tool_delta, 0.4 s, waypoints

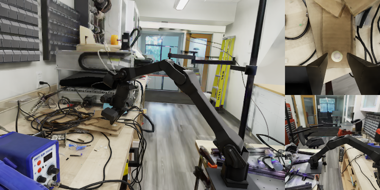R -114 315 854, -24 94 23, 36 -14 92, 39. Camera 381, 1 21 98, 100 -6 0

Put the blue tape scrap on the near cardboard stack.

R518492459502505501511
